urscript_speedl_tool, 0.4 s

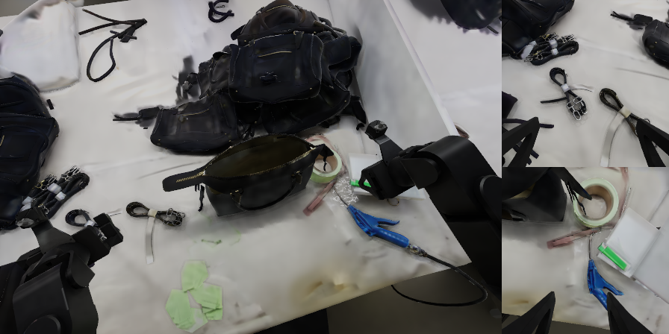R 270 449 223, -9 95 29, 89 -6 45, 53. L -355 472 113, -42 65 64, 84 1 55, 99. Base. Camera 675, -1 87 49, 100 1 0

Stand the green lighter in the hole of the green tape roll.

speedl(in_tool([0.026, 0.052, 0.090, 0.11, -1.00, -0.64]), a=5) # right
rq_move(119) # right
speedl(in_tool([0.000, 0.000, 0.000, 0.00, 0.00, 0.00]), a=5) # left
rq_move(2) # left
set_base([0.000, 0.000, 0.000])
